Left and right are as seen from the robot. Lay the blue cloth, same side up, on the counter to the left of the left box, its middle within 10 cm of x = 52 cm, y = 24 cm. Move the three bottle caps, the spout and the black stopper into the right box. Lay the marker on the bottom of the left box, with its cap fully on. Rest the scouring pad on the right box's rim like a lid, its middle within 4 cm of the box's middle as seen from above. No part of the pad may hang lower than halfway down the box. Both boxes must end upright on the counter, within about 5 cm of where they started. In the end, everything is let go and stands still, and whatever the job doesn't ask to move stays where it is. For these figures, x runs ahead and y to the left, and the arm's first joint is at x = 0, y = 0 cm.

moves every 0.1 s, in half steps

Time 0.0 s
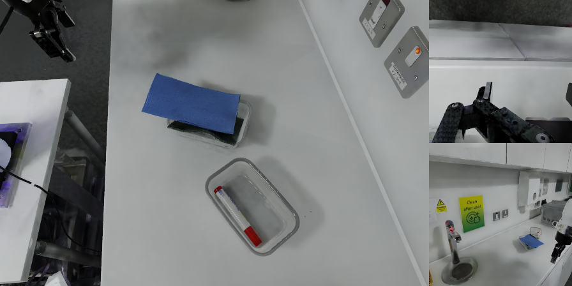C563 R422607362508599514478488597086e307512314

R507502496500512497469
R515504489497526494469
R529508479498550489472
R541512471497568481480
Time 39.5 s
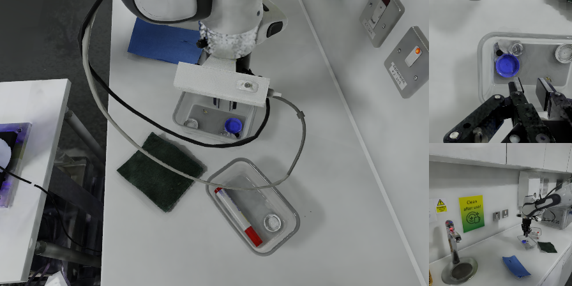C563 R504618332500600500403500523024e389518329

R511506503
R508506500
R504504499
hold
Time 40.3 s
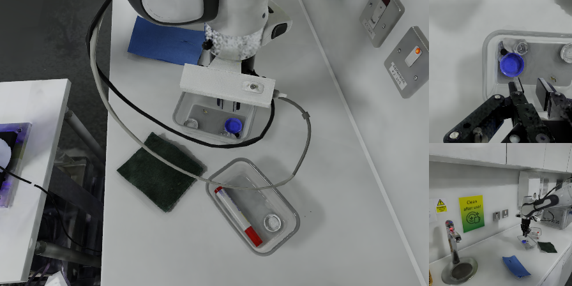C563 R506619332500600500403500522024e391519330

R496498501
R496498501
R496498501
R496498501
R496498501
R496498501
R496498501
R496498501
R496498501
R496522498500502500500
R495544494500506500500
R496566493500508500500
R502580490500508497500
R510578491500508497500
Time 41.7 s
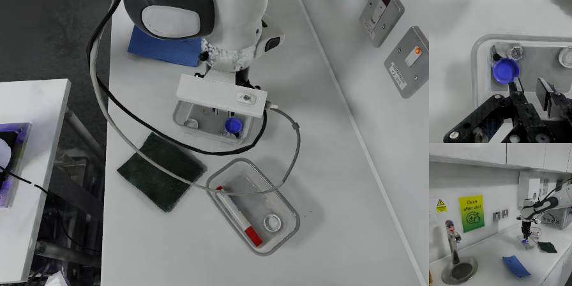C563 R503626331498600500403498524024e392520330

R513572491499506496500
R517558492499506496500
R517548492499504496500
R517534495499504496500
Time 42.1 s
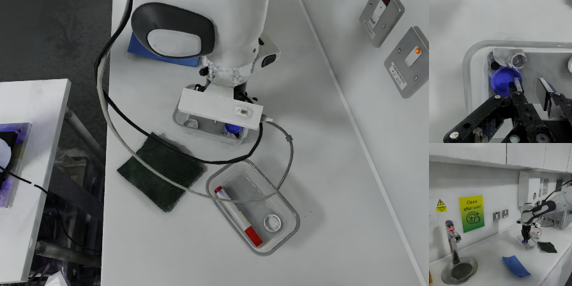C563 R503633331497600500403497525024e394522330

R517524495500504494500
R517516495500504494500
R516514494500504494500
R516514494499504496500
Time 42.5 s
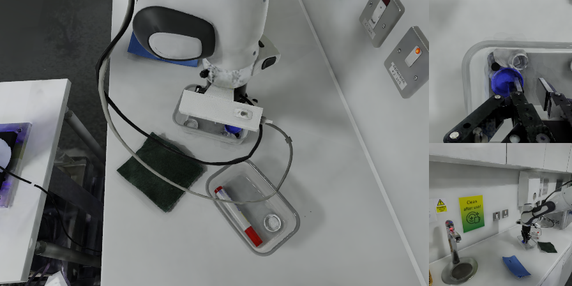C563 R503634331498600500403498525024e395522330

R516514494497504494500
R513512494499504496476
R507510496500502497476
R504506499499502499479
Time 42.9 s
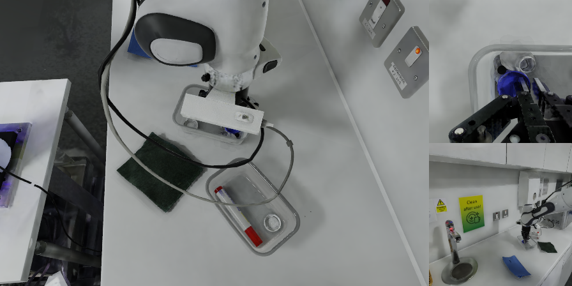C563 R505636330500600500403500526008e396523330

R501502501500500500488
R500500503500500500495
R500500503500500500495
R500500503500500500495
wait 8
R499476499
R499452499
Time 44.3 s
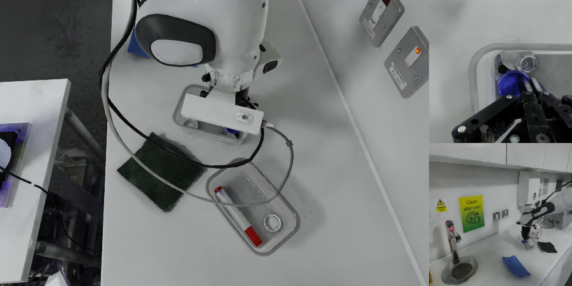C563 R505636331500600500404500527005e395522330

R499412499500494500495
R496374496499490501495
R498380448499478501495
R501400400500470503495
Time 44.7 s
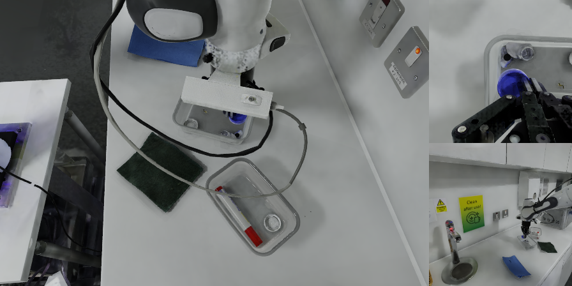C563 R507622329502600500402502522005e392520328

R503440351498466504495
R506470325498464504495
R509492325498462504495
R514504336500462506495
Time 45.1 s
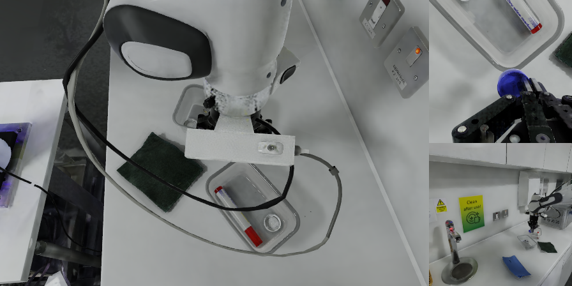C563 R507617303502600500400502506004e392519322

R515542392500466506495
R516574443500472506495
R515588487501480504495
R519588507501486501495
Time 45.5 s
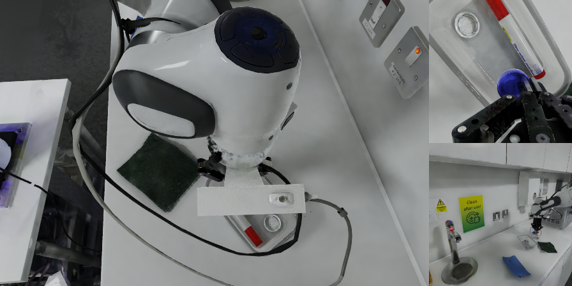C563 R507627292499600499400499495004e397523318

R517570509503492500495
R514550506503494497495
R511526503503496497495
R508508503503496497495
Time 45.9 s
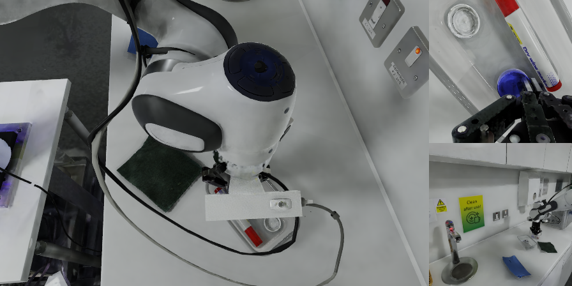C563 R509636292499600498400499494004e401527318

R507498505503496497495
R507498505503496497495
R507498505503496497515
R504498504503496497515
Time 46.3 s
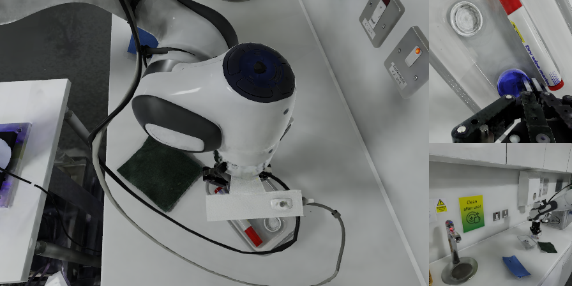C563 R509636293500600499400500493010e401527318

R501498501501498499514
R501498499500498500505
hold
hold
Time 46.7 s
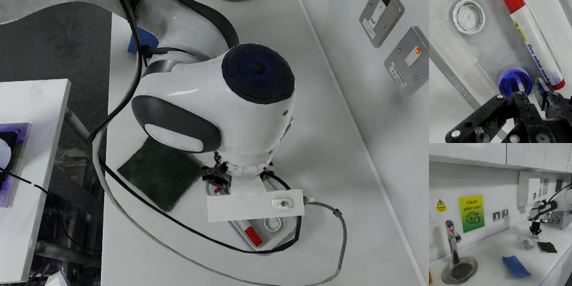C563 R509635293500600500400500491019e401527318

hold
hold
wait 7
R499478501501504501500
R500456500501506501500
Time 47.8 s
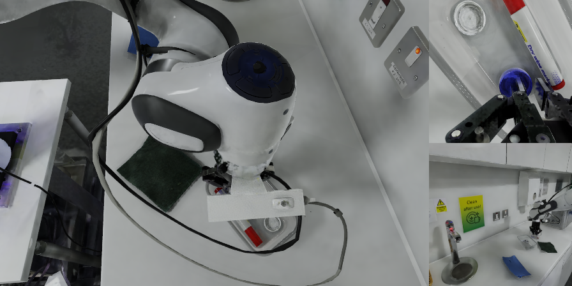C563 R510635293500600500400500491019e401527319

R501450475501528501481
R503448449501550501481
R501464426501566501484
R503480414501572501493
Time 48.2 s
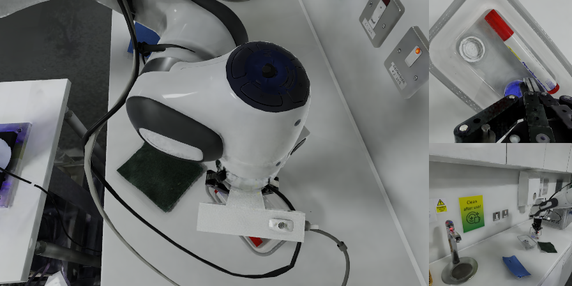C563 R511629286501600500400501509000e401527318

R499506436501558501500
R498526459500544503500
R498538483500528503500
R502538496500518503500
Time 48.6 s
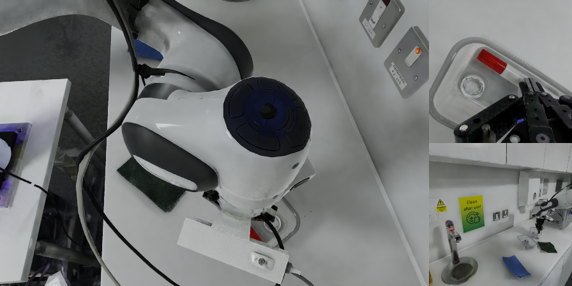C563 R509632278499600500406499533000e402528316

R506524497500510500500
R509512498499508499500
R507510496499506499500
R507510496499506499500
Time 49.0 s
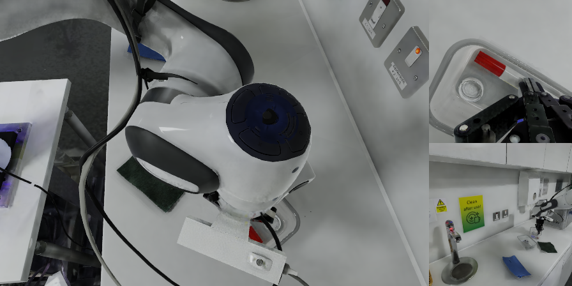C563 R509632278499600501406499535000e403529316

R507510496499506499500
R507510496
R506510495
R504510496
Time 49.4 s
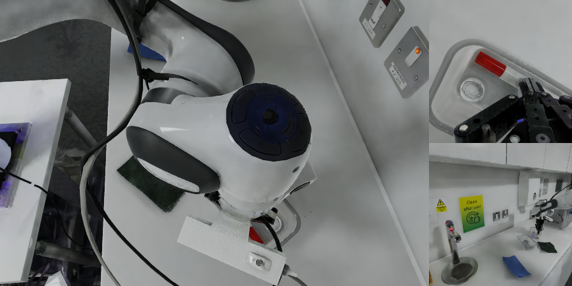C563 R510633278500600500407500537000e403529316

R503510497
R500510497
R500510497
R500510497
R500510497
R504508502
R511506506
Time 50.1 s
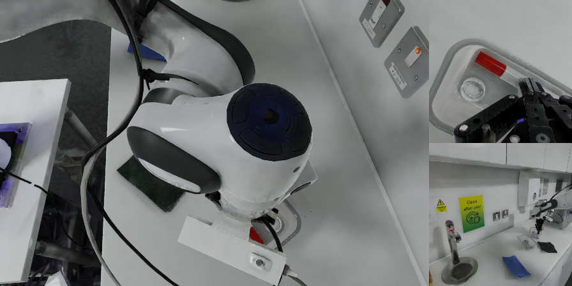C563 R510633278500600500407500537000e403529316

R517506509
R522506515
R523506520
R522508521
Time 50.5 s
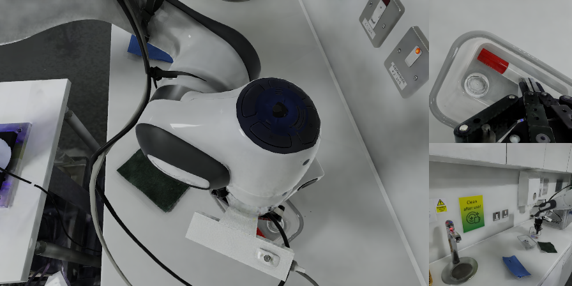C563 R514632280501600499407501537000e404531316

R512506516
R505508512
R497506508
R494506505
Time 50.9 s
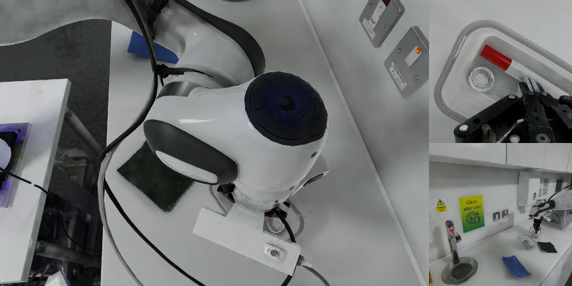C563 R516633281502600499407502537000e405532316

R493494507501498504526
R491480505501494504526
R490478504501474504523
R489476502501456504514
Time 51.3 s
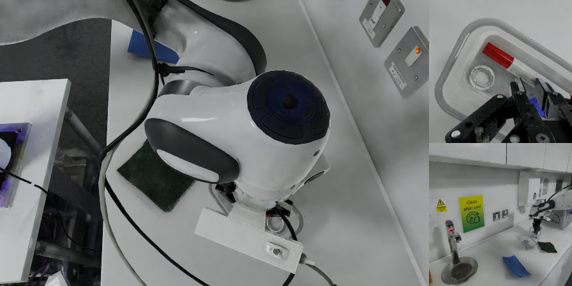C563 R516632281501600499405501532023e405532316

R489472499501432504506
R485470495500416503500
R483466491500406503500
R481464491500402503500
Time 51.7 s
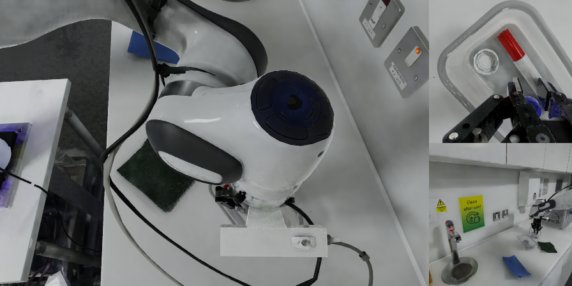C563 R516632281501600500400501494026e405532315

R479460492500404503500
R478458493499406501500
R476460495499422501500
R476462497499436501500
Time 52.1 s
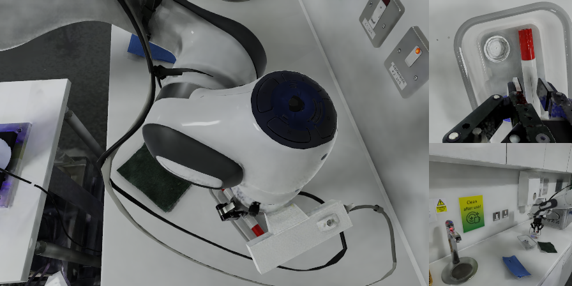C563 R516630280501600500412501453026e405531312

R476466500498458504500
R476470500498474504500
R476472500498484504500
R479472500500490503500
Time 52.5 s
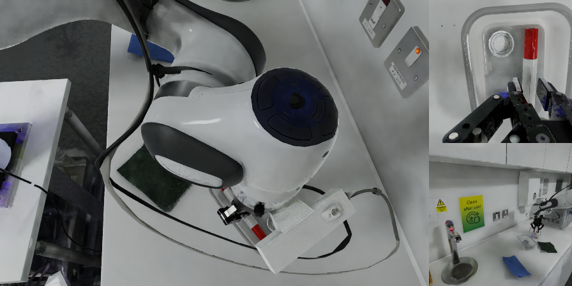C563 R516630280501600500417501444026e404531312

R479472498500492503500
R479472498499492501500
R480474499
R483482502
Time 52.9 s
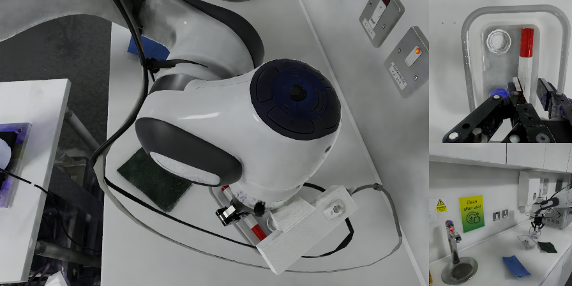C563 R514626279501600500419500441026e403529311

R487494504
R490502504
R496506501
R500506500
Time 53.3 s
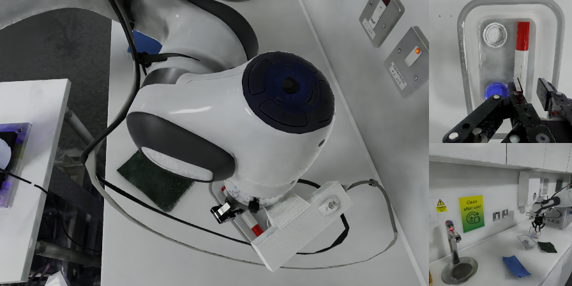C563 R512626280500600500420500440026e401528312

R503504497
R506500497
R506500497
R507500496
R507500496
R506500497
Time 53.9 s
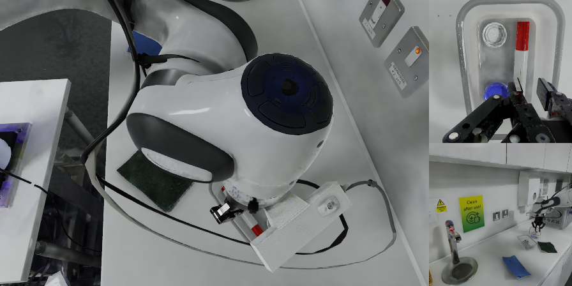C563 R512626280500600500420500440026e401528312

R504500499
hold
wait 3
R507518499
R513534499500502500500
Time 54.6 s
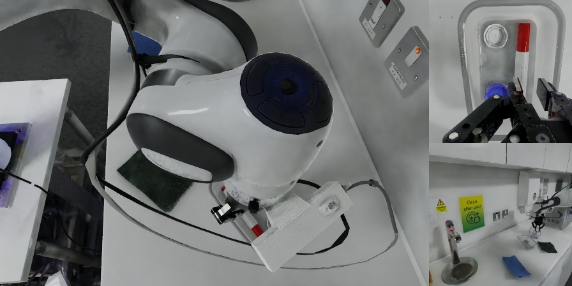C563 R513626280500600500420500440026e401528312

R513546499
R511556501
R510552502
R508546503
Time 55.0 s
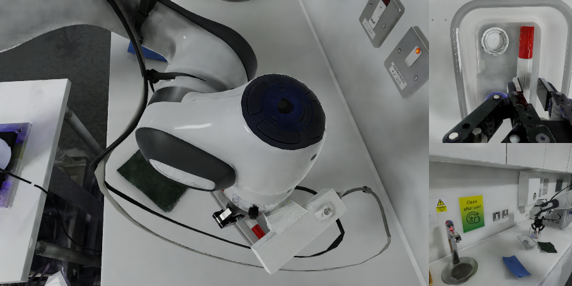C563 R513632279500600499420500440026e403530311

R507530505
R508518506
R507510507
R507510507
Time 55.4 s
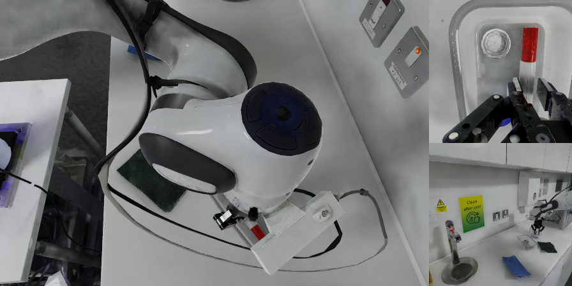C563 R514634279500600499420500440026e404531311

R505510506501502501474
R505510506501502501474
R505508506501502501477
R507508505501502501484
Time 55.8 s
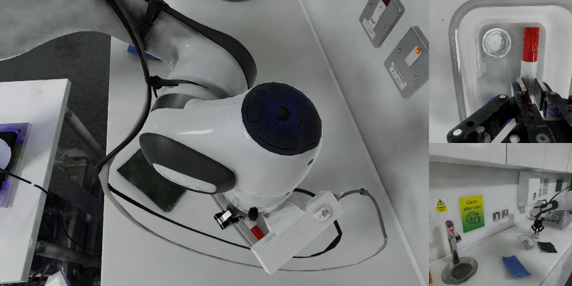C563 R514635279500600499420500440016e404531311

R507508505501502501484
R507508505501502501484
R504508504
R503508503
R500508503
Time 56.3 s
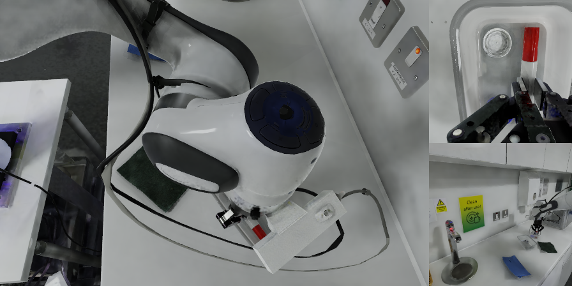C563 R515635280501600499419500441016e405531311

R499508501
R497508503
R497508503
R497508503
R497508503
R497508503
R497508503
R497508503
R497508503
R497482503
R496458501
R496424501501508501490
R496394501501516501490
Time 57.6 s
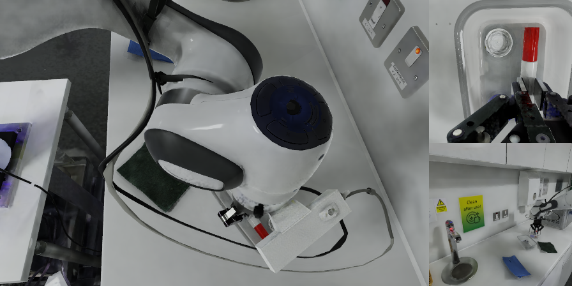C563 R516631280500600499418500443016e404531311

R491376502501540501490
R486368505501562501490
R479388524501578501490
R472412544500586500490
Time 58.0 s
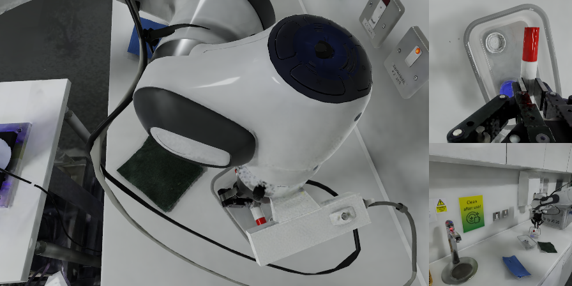C563 R516617282500600500404500471016e402529313

R464442570501588501490
R456464588501590501490
R447476596501590501490
R443478598501592501490
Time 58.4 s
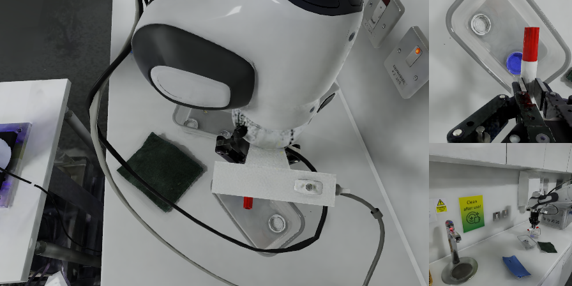C563 R514614296499600500401499516016e399525319

R441478596500592500490
R443476592500592497490
R445478591500592497490
R446478589500592494490
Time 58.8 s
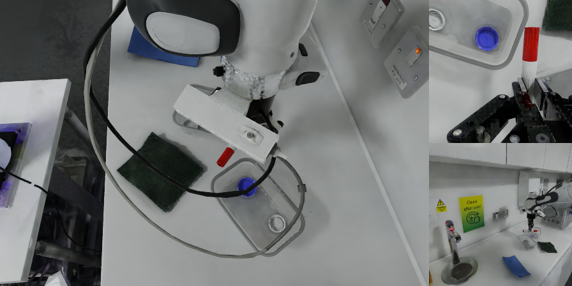C563 R510614312498600500420499560016e395522325

R447478588500592494490
R447480588500592494490
R446480587500592497490
R448482585500592497490
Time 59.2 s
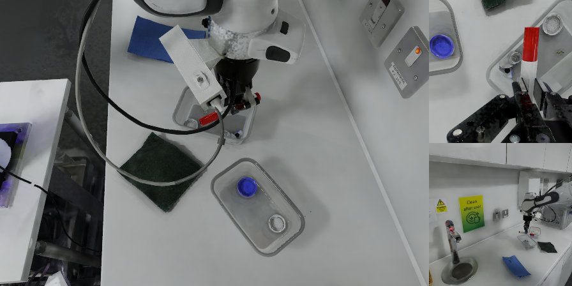C563 R506613328498600500456499590016e391519330

R454502563500590497490
R461522543499590496490
R467538514499578496490
R473548497502566496490
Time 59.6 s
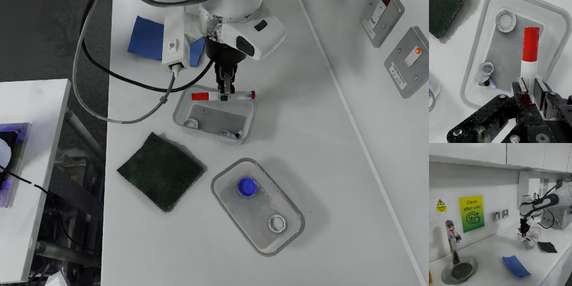C563 R503618338498600499498501600016e389518333

R478552488502542496490
R484556485502524496490
R488558487500512497490
R489560491
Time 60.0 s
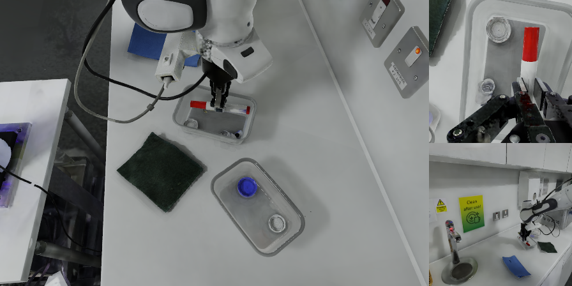C563 R501628337499600500512500599016e390519334

R490550492
R492540494
R492520494
R492504494
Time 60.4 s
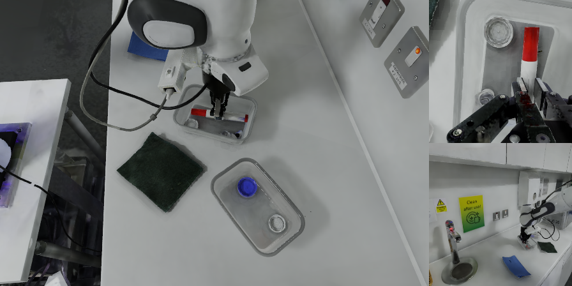C563 R501635337499600499513501599016e393521335

R492500494
R492500494
R492500494503500497514
R492500494501498499509
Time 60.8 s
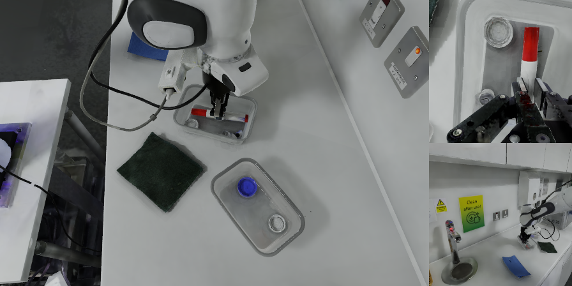C563 R501635337499600500514500599019e393521335

R492500494500498497509
R492498494
R493494495
R492492497
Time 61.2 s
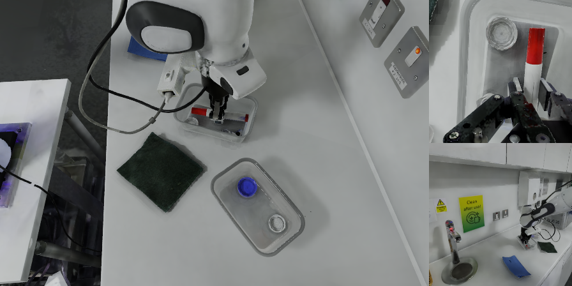C563 R501636336500600500514501599024e393521335

R493490498
R493490501
R496490501
R496494501
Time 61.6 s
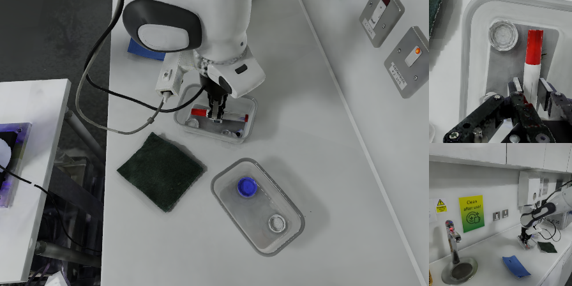C563 R500635336500600500513500599024e392520335

hold
hold
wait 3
R503476500
R503450500
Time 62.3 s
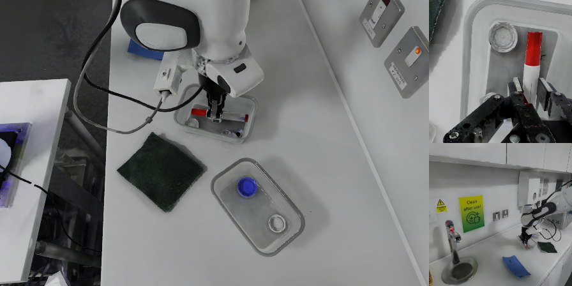C563 R500634336501600500513500599024e391520335

R505438493499516501511
R503432489497532503511
R505444482491558502508
R507460481487574504500
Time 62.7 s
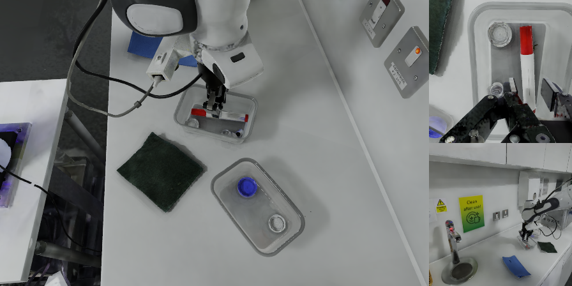C563 R501625335502600500529499596035e388517334

R507472478484584503500
R510478475483590502500
R513478472482592500500
R514480471482592500500
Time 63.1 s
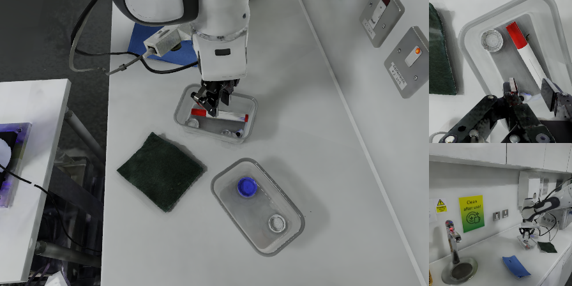C563 R501622332502600495568502574035e387517335

R517482471482588498500
R518484473482584498500
R518488475483570499500
R517492480483556499500
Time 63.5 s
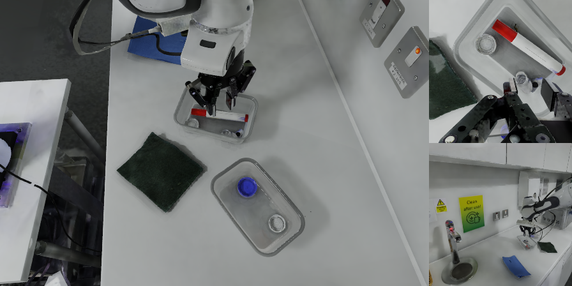C563 R502619329501600491591502542035e387517337

R516496485486536502500
R513500488489520502500
R512502489490512504500
R510502491490508504500
